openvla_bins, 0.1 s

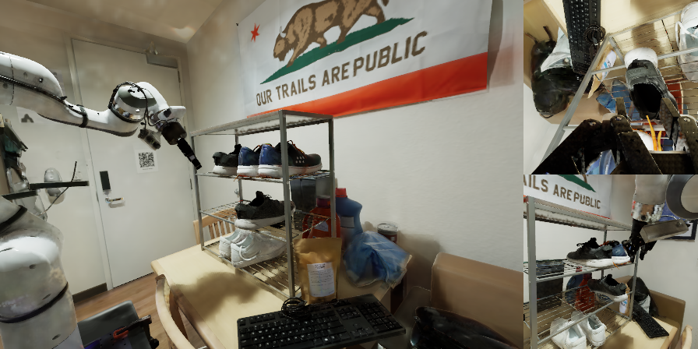R -232 -35 755, 59 80 -3, -18 17 97, 38. Camera 527, -7 -99 -12

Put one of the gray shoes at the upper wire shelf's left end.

129 125 127 133 120 118 111
